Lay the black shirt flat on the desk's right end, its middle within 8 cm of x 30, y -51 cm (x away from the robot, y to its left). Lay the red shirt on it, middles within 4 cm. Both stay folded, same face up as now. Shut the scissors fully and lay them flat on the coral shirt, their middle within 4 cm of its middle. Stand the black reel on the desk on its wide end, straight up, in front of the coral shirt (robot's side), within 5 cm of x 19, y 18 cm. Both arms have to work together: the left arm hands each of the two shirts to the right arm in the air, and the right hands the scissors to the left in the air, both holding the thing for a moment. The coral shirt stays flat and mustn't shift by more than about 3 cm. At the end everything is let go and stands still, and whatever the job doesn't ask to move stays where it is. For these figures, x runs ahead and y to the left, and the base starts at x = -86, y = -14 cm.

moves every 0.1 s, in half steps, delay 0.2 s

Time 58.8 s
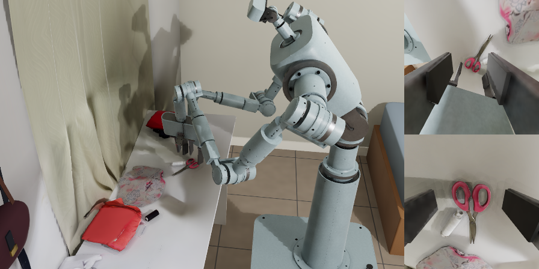C535 R488821665499600500571501429088e568769689 L481792639506598520405499531045e517755557 E500566

R500506500
R500504500
R500504500
R500506502
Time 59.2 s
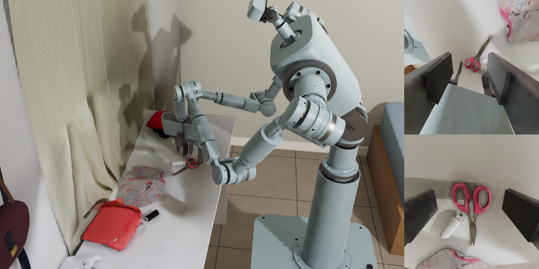C535 R488822665499600500571501429088e568769689 L481792639506598520405499531045e517755557 E500566

R500506502
R500504500
R502504500
R500506500
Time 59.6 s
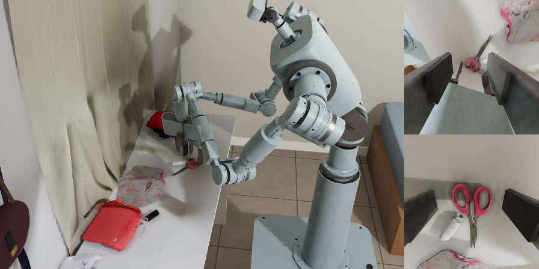C535 R488823665499600500571501429088e569769689 L481792639506598520405499531045e517755557 E500566

R500506500
R500506500
R500506500
R502506500
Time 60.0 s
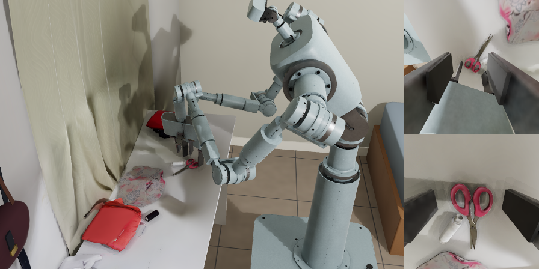C535 R488824665499600500571501429088e569769689 L481792639506598520405499531045e517755557 E500566

R500504500
R500504500
R500506500
R500506500
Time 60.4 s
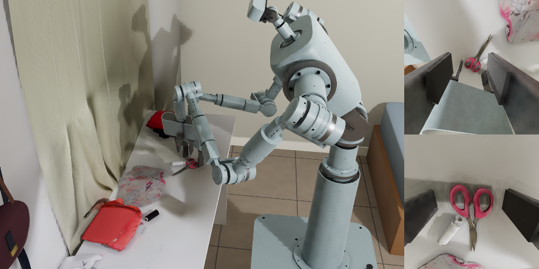C535 R488825665499600500571501429088e569769689 L481792639506598520405499531045e517755557 E500566

R500506500
R500502498
R502502500
R502504500
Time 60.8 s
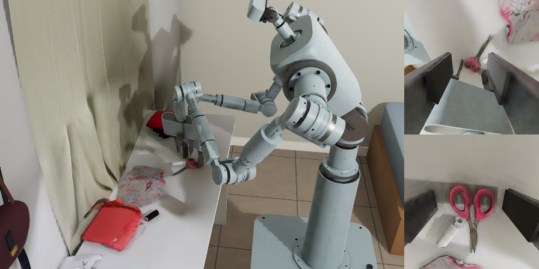C535 R488826666499600500571501429088e569770689 L481792639506598520405499531045e517755557 E500566

R500506500
R500506500
R500506500
R500504500
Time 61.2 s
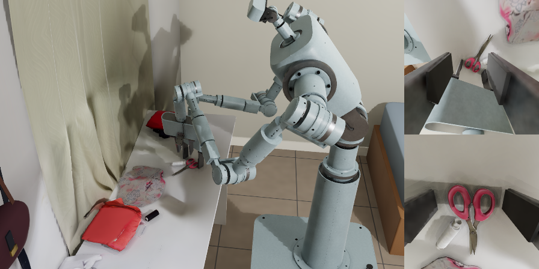C535 R488826665499600500571501429088e570770689 L481792639506598520405499531045e517755557 E500566

R500504500
R500506500
R500506500
R500506500
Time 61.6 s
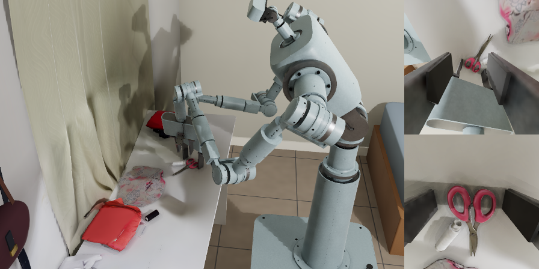C535 R488827665499600500571501429088e570770689 L481792639506598520405499531045e517755558 E500566

R500500500
R500500500
R500500500
R500498500
R500496500
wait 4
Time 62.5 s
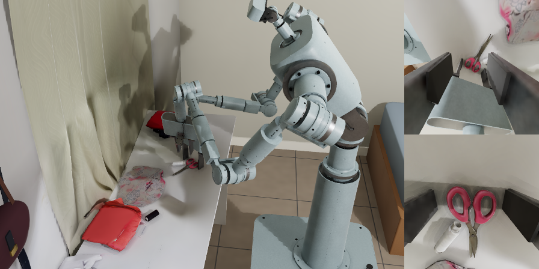C535 R488827666499600500571501429088e570770690 L481792640506598520405499531045e517755558 E500566

R500500500500500500495
R500500500500500500495
R500500500500500500493
R500500500500500500493
R500500500500500500493
R500500500500500500493
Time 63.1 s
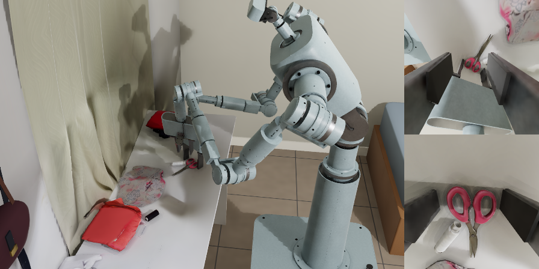C535 R488827666499600500571501429080e570770690 L481792640506598520405499531045e517755558 E500566

R500500500500500500493
R500500500500500500493
R500500502500500500493
R500500500500500500493
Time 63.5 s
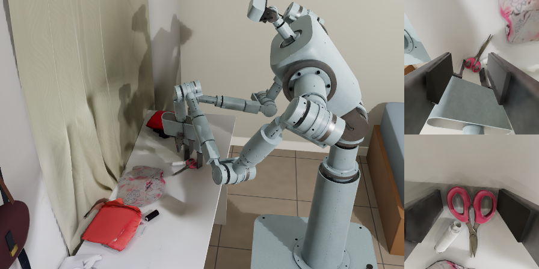C535 R488827666499600500571501429070e570770690 L481792640506598520405499531045e517755558 E500566

R500500500500500500493
R500500500500500500493
R500500500500500500493
R500500500500500500495
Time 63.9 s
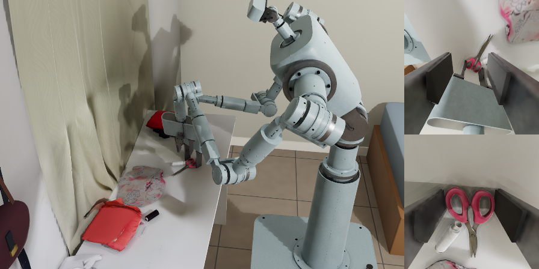C535 R488827666499600500571501429063e570770690 L481792640506598520405499531045e517755558 E500566

R500500500500500500495
R500500500500500500506
hold
hold
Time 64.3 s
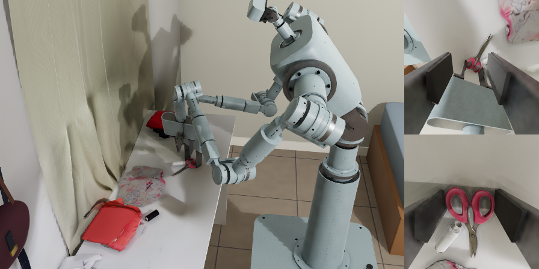C535 R488827666499600500571501429063e570770690 L481792640506598520405499531045e517755558 E500566

hold
R500486500
R500472500
R499456496498496502500
R499446494496492503500
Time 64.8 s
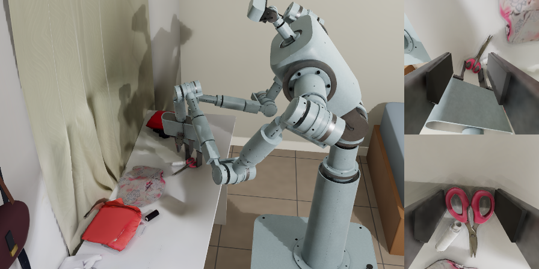C535 R489824666500600500571501429063e569770690 L481792640506598520405499531045e517755558 E500566

R495448480487478508500
R492452469480466513500
R493460467478462513500
R493468467476458515500
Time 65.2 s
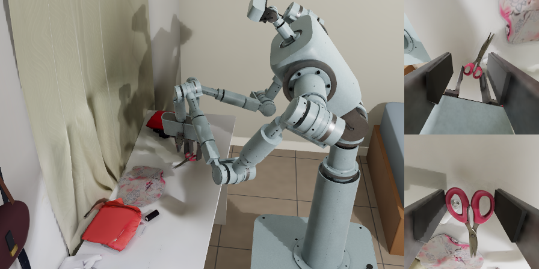C535 R488814661495599491581499441063e569770691 L481792640506598520405499531045e517755558 E500566

R496476472480464513500
R497484478485472508500
R498488484489482506500
R499492490493490505500
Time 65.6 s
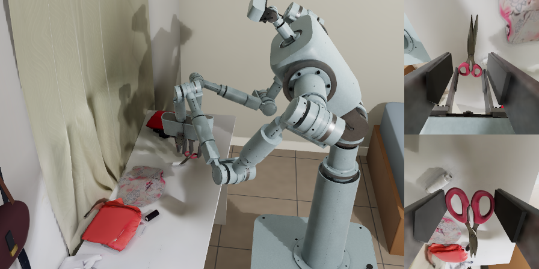C535 R487808655491596473594499466063e570771694 L481792640506598520405499531045e517755558 E500566

R499496496496494503500
hold
hold
hold
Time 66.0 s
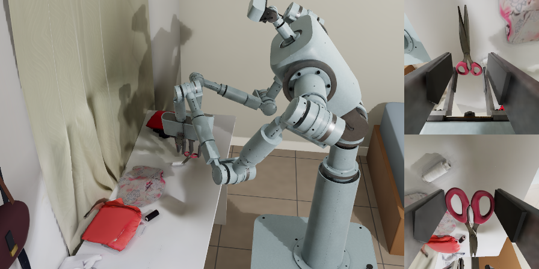C535 R487807654490595470595500470063e570771695 L481792640506598520405499531045e517755557 E500566

hold
L500514500502496500495
L502526500502494500495
L504538499500494500489
L504544499500492502489
L504538497500494502494
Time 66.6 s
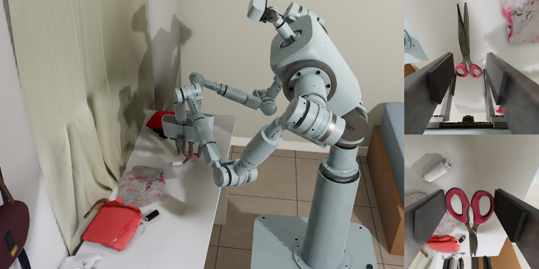C535 R487807654490595470595500470063e570771695 L481797640504598522404498527034e519757556 E500566

L506530497500496500500
L504516499500496500489
L502506500500498500495
L500500500500500500489
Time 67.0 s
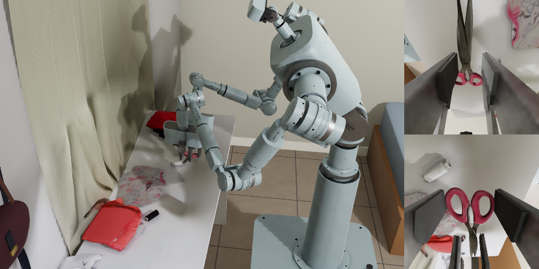C535 R487807654490595470595500470063e570771695 L482802640503598522403498524024e522760554 E500566

L500500500500500500495
L500500500500500500490
L500500500500500500491
L500500500500500500493
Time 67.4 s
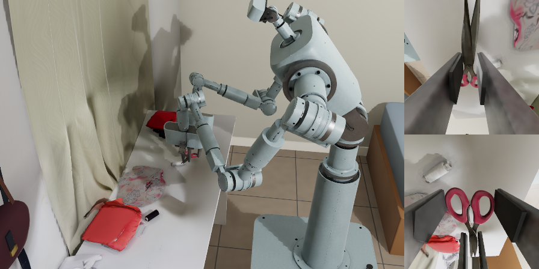C535 R486807654490595470595500469063e570771695 L483802640503598522403498524014e522760554 E500566

L500500500500502500495
L500500500500502500495
L500500500500500500505
hold
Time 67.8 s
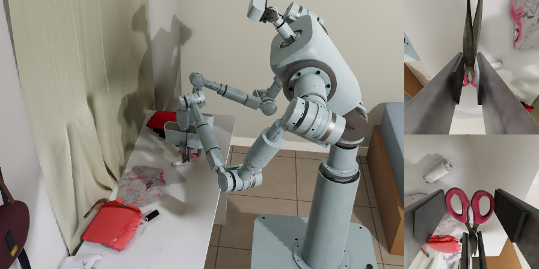C535 R486807654490595470595500469063e570771695 L483802640503598522403498524014e522760554 E500566

hold
hold
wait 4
R500500500500500500523
R500500500500500500523
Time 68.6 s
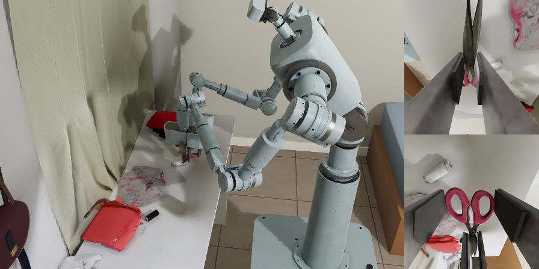C535 R486807654490595470595500469063e570771695 L483802640503598522403498524014e522760554 E500566

R500500500500504500510
hold
R501492508
R504484516
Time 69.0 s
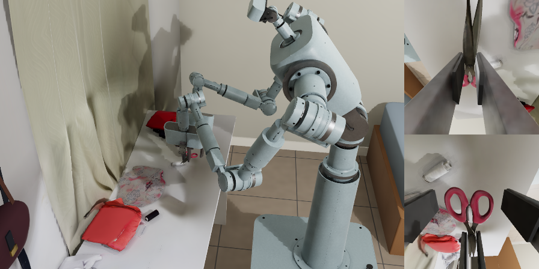C535 R487807654490595470595500470085e570771695 L483802640503598522403498525014e522760554 E500566

R516474528 L490500489502498500500
R526468539502500500500 L479502479502496500500
R547476544504500499500 L460504461504490499500
R565484545506502499500 L448502447508488499500
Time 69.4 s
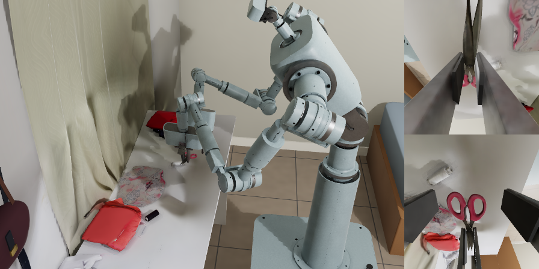C535 R490802659491595471595500470085e572772697 L480803637503598522403498523014e522760552 E500566

R575492544506502497500 L434502431508486501500
R575494542506502499500 L427504423510482501500
R564496536506502499500e549512503 L424506420510482499500
R553496529e540508498 L424504420510482499500e503506461
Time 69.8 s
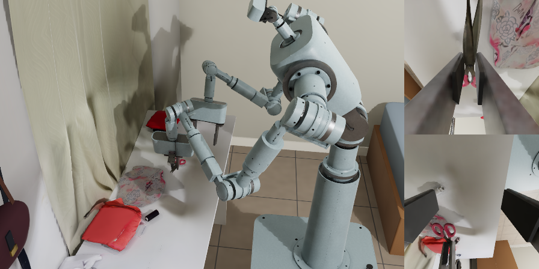C535 R505799668491596475595501470085e579775701 L467803625500596529401497512014e521762543 E500566

R537496517502500498500 L422504420510482501500e506506469
R523498509 L422504422510482501500
R509500507 L424504422510482499500
L424504420510482499500
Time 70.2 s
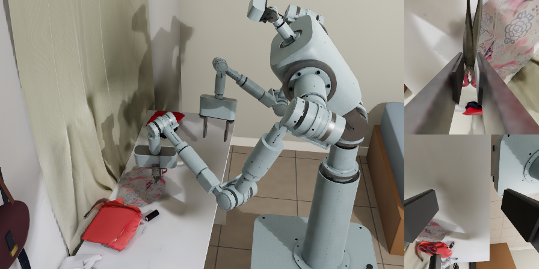C535 R513799673493597477595500469085e585777702 L449804607496593537400497498014e520762533 E500566

L422504420510482499500e491492477
L422502420510482499500e490490483
L424502422510480501500
L424502422510482501500
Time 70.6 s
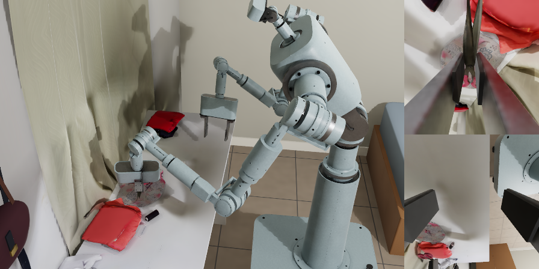C535 R513799673493597477595500469085e586777702 L435805592492590542401498487014e518760527 E500566

L431508427508484499500
L438510432508486499500
L456522444506490499500
L469532452504492499500
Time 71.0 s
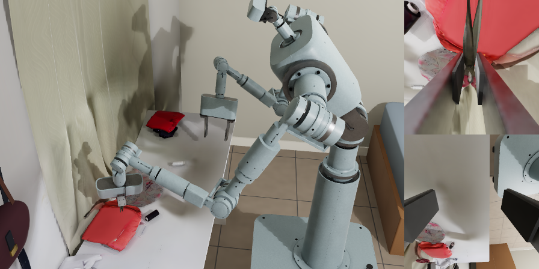C535 R513799673493597477595500469085e586777702 L420806577487587547403499475014e514757522 E500566

L489544463
L502552473
L506542483
L505530491
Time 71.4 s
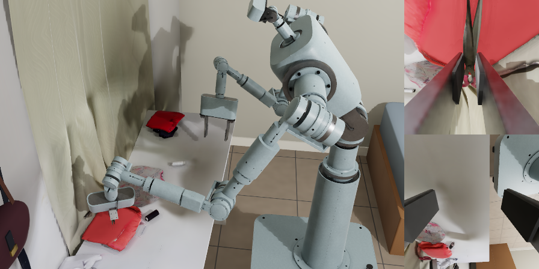C535 R513799673492597477595500469085e586777702 L416815569485586548404500472014e513756519 E500566

L502522498
L500516498
L502508500
hold
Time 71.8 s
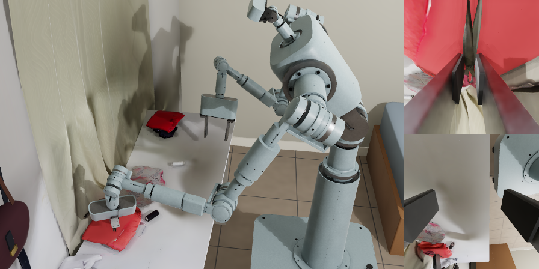C535 R513799673493597477595500469085e586777702 L417820568486586548404500472014e515757518 E500566

hold
hold
hold
L500500500500500500521
L500500500500500500521
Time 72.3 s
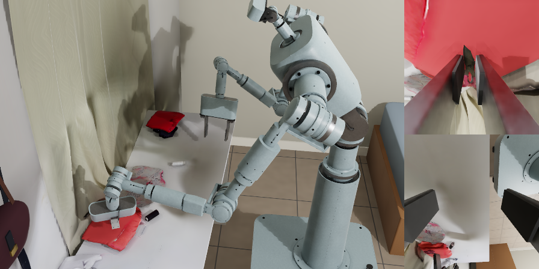C535 R513799673493597477595500469085e586777702 L417820568485586548404500471014e515757518 E500566

L500500500500500500510
hold
hold
hold
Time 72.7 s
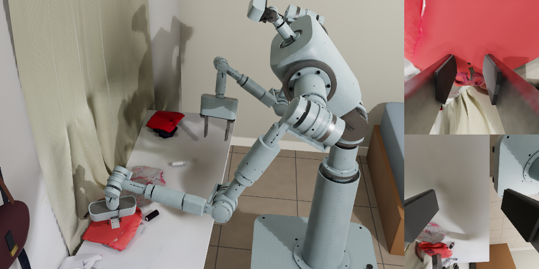C535 R513799673493597477595500469085e586777702 L417820568486586548404500472035e515757518 E500566

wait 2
L499486496
L501472494
L507458493500504500500
L509450493500508502500
L522462499498524502500
L536478509496540501500
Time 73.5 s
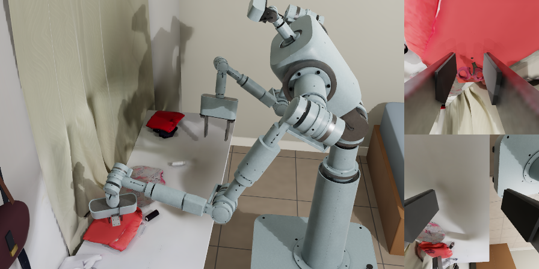C535 R513799673493597477595500469085e586777702 L419813567487587548403500475035e514756516 E500566

L545490516494552503500
L551498519494558503500
L555504521494560501500
L553502521494562501500
